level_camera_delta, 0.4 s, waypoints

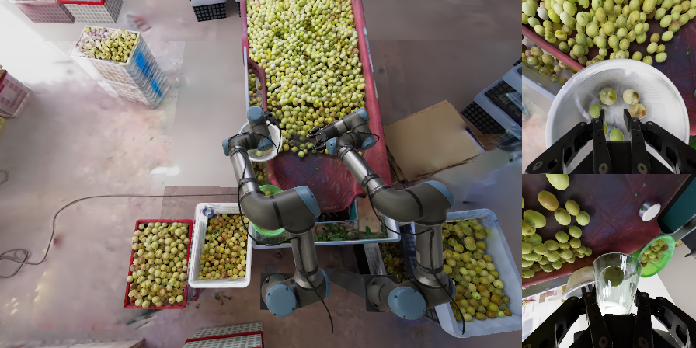R 244 1198 515, -79 54 -29, 15 -29 -94, 62. L 2 1252 589, 11 99 11, 61 2 -79, 40. Camera 1432, 0 96 28, 100 0 0

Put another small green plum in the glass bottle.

R500500500500500500459 L477506523514514528499
